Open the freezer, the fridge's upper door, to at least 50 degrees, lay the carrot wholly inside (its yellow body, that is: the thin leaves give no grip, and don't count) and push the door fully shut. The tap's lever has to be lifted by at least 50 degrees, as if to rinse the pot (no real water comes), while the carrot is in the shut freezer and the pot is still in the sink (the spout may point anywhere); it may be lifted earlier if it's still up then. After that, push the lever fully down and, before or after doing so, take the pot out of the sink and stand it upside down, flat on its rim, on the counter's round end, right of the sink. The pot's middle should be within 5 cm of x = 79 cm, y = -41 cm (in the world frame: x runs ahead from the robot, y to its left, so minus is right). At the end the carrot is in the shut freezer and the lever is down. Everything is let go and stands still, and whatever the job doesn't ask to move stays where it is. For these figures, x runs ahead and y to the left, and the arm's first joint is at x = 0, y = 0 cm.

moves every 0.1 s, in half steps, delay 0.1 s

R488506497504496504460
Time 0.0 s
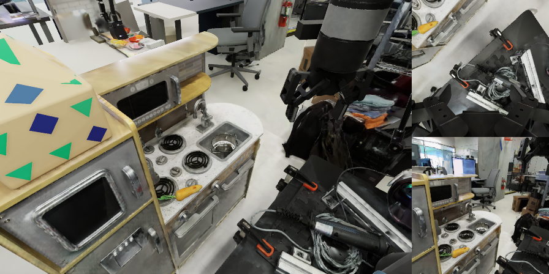C543 R555571338502600498600498507085

R475510494508492505460
R447524486517482511460
R426532482523474516473
R400546474532464521488
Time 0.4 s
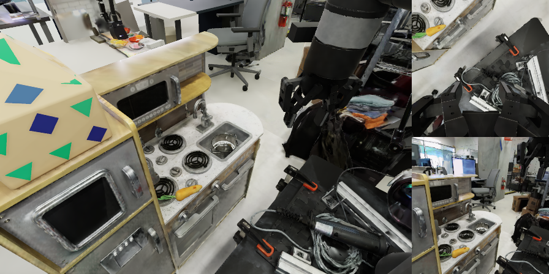C543 R547574337495600508599503517044

R387550471536460525500
R379556466538458527500
R381556466538458527500
R381556466538458525500
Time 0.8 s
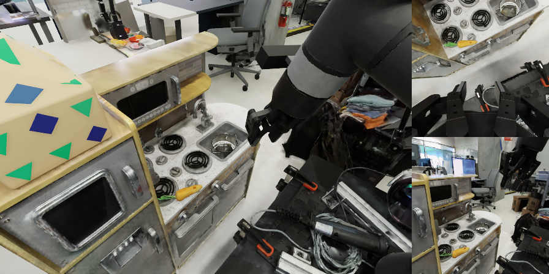C543 R528581333477594526591512539042

R381558468538458525500
R381558466538458525500
R383560465538458525500
R383558464538458523500
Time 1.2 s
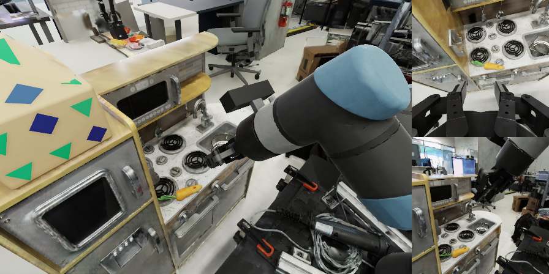C543 R506590328453579539575513565042

R383560465538458523500
R395554467534462521500
R407548471530466520500
R436534479521476512500
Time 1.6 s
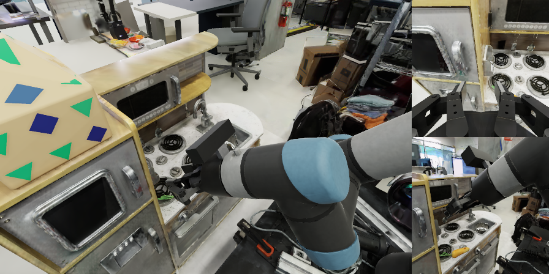C543 R485599322432560541555505584042

R455526484515482509500
R481514492506492503500
R492508495
R500504498
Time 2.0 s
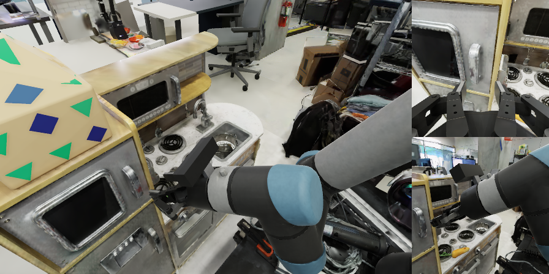C543 R477602320424553539546500589042

R500502496
R502502498
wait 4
R494508500
R486512503
R469526509
R459534513
R449542518
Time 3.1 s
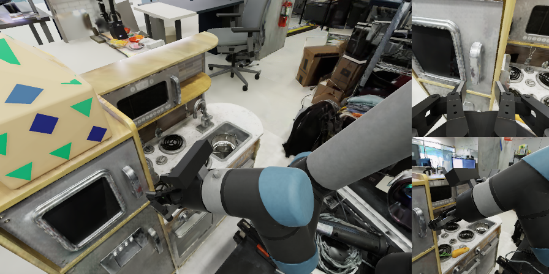C543 R472606321425553539546500589042

R447542518
R453536518
R465528513
R481516510
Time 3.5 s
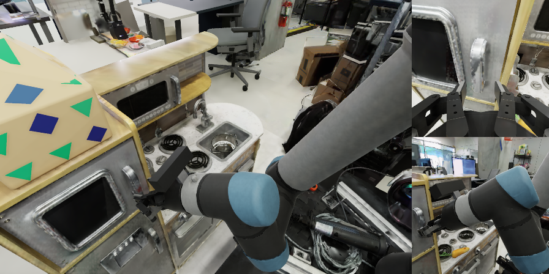C543 R464613324425553539546500589042

R486510505
R494506502
R496504502
hold
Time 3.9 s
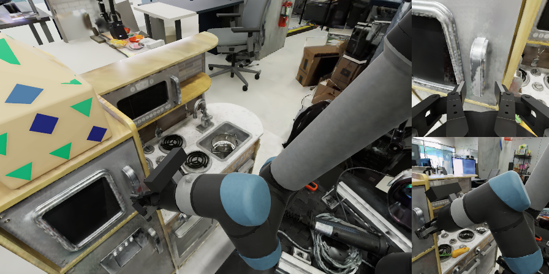C543 R463614325425553539546500589042

hold
hold
R500500500500500500460
R500500500500500500460
R500500500500500500460
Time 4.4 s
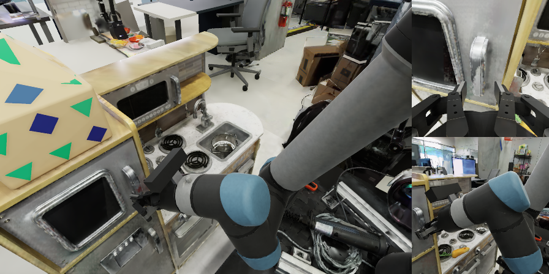C543 R463614325425553539546500589026

R500500502500500500474
R502498500500502500480
R500500500500500500480
R500500500500500500480
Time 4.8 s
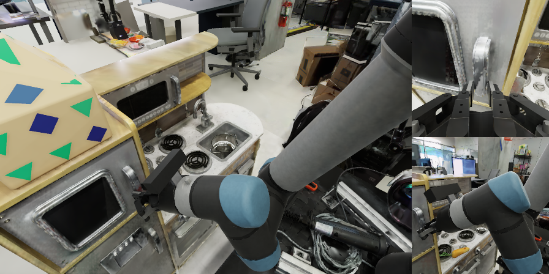C543 R462614324424553539546501589020

R496500498
R502498496
hold
R500498496
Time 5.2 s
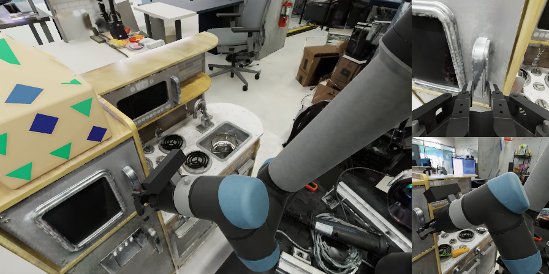C543 R462614324424553539547501588020

hold
hold
hold
R504498496
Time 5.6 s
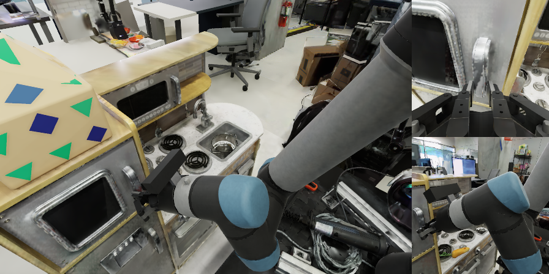C543 R462614324424553539546500589020

R505498494
R513498487500504500490
R518498480502508498490
R528496470502512498490
R531496463502514500490
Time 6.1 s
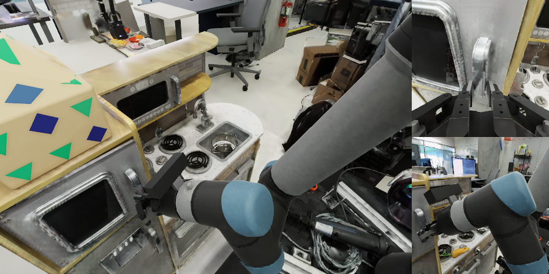C543 R464614322426553541548500587020

R532496455500516500490
R530496453500516500490
R526496456500516500490
R523498460502514502490
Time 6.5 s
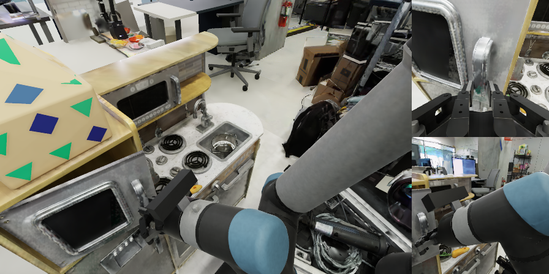C543 R469614313430554548556500583021

R516498473502510502490
R512496481502508500490
R507496493
R506498498
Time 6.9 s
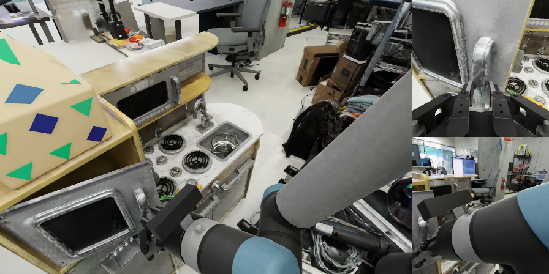C543 R472614308433553552561499579021

R502498504
R502498504
R502498504
R502498504
R502498504
R502498504
R502498504
R502498504
R502498504
R502498504
R502498504
R504498502500500500515
R506498498500498500515
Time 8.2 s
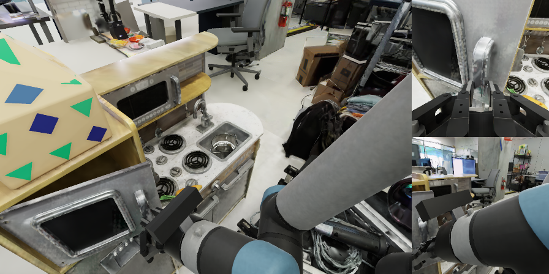C543 R472614308433553552561499579021

R515498493500490500515
R525498488500484500509
R540496497500466500464
R549496506500454500464
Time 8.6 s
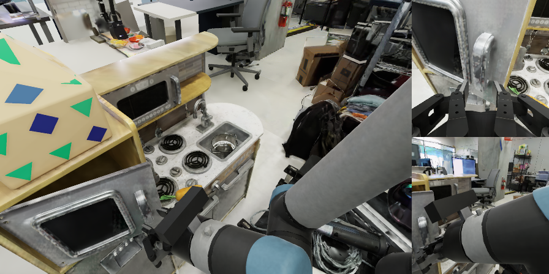C543 R476614306428554544552500585035

R553496534500440498466
R548496552500436498481
R530496572500434498500
R512496575500436498500
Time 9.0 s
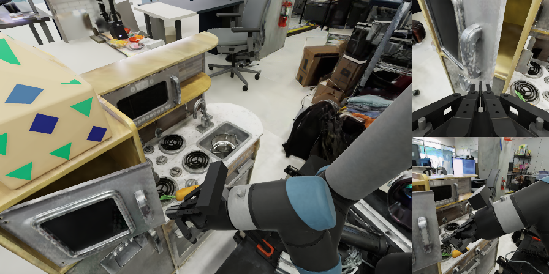C543 R484614313418555512515500599001

R484496570500444498500
R465494563500452500500
R451496538502464500499
R451498520502472500499
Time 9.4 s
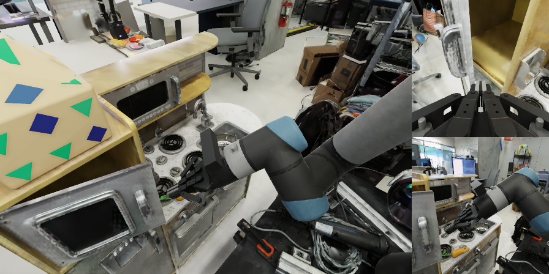C543 R479614325418556485482500598001

R463500493502484500499
R476500482500490500499
R495500468
R507502465
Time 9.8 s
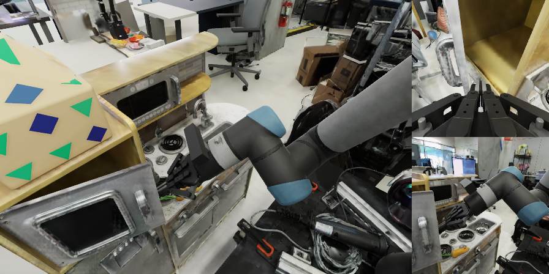C543 R474613322420556479474500597001

R518502454
R522500448
R525500434500498500499
R526500426
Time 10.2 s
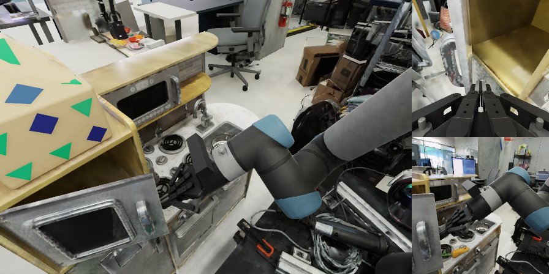C543 R478614313420556479474500597001

R525500418
R523498414500498500499
R515498418
R510500423
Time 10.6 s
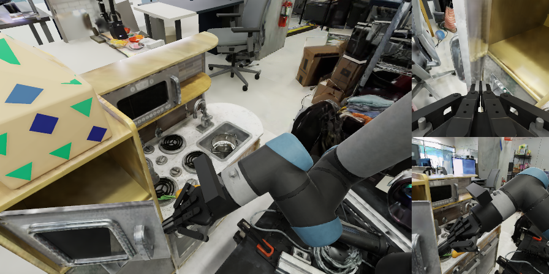C543 R481614300420556477473500596001

R505500435500498500499
R505502441
R502502454
R501502462
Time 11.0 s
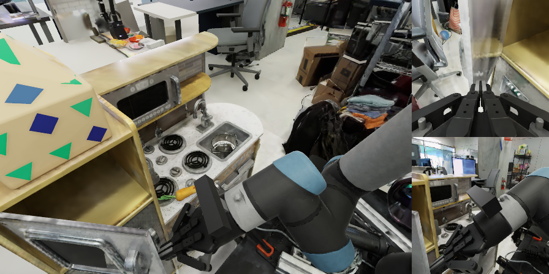C543 R482613288420556476471500596001

R500502474
R501502482
R501504492
R502504496
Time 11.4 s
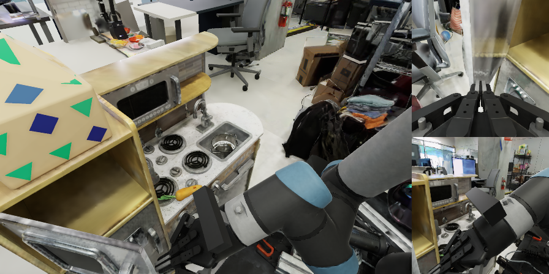C543 R482613283420556476471500596001

R502504500
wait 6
R503502514
R506504528
R515508561
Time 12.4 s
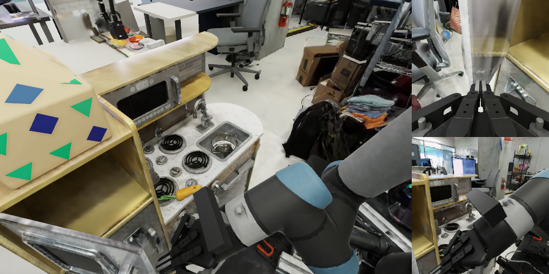C543 R482614285421556476471500596001

R521510585
R528514616
R529516630
R530520640502498500499
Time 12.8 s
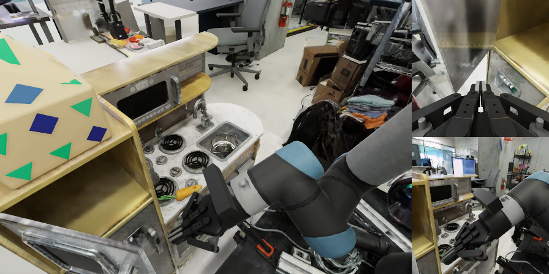C543 R486617301421556476471500596001

R527520638
R523534633505496494540
R517546629505494492540
R510568622509490483540
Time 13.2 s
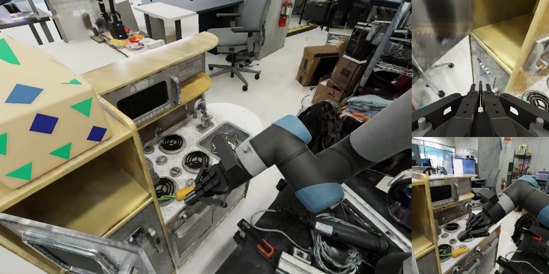C543 R491623325423559476470500595008

R506580618508488481540
R503590612510486479532
R503592614510486479520
R503592612510488477507
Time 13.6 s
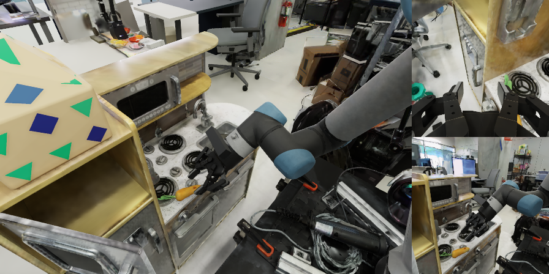C543 R493640348434570473461499592058

R503592614510488477500
R504584602508488479500
R503574590509488483500
R503552564505492488500
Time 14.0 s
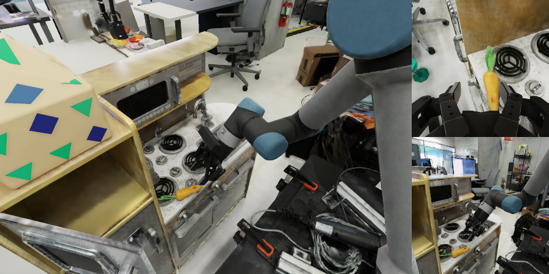C543 R493654365445579473455500589058

R500536548503494492500
R500516524
R499506512
hold
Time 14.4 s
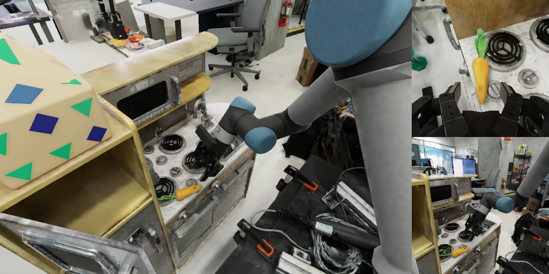C543 R494660372450582472452500588058

hold
R494506498
R488514495
R471532486500498504500
R460544481498496506500
R448558474497496506500
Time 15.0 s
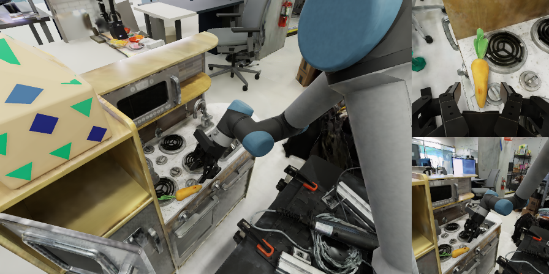C543 R490665371449581472451499587058

R446564472496496504500
R452564476
R460558479498498504500
R475544486
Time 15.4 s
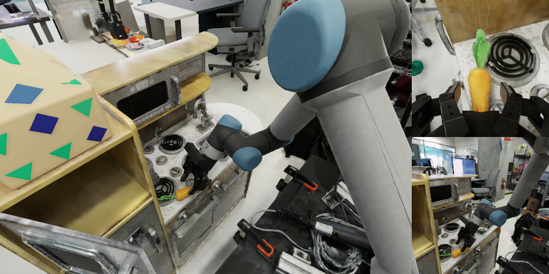C543 R482675367448580470450500586058

R481536490
R490522495
R492516497
R496506498
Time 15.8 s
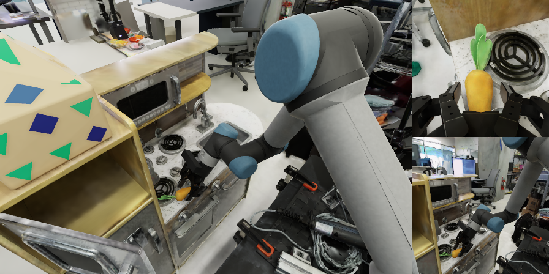C543 R479682365447579469450500586058

R498502498
hold
hold
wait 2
R498500500500498500460
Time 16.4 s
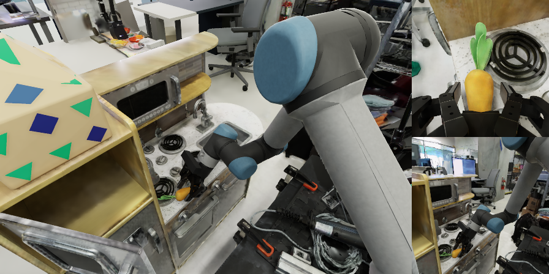C543 R479682365447579469450500586058

R498500500500498500460
R498500500500500500460
R500500498500500500460
R500500498500500500470
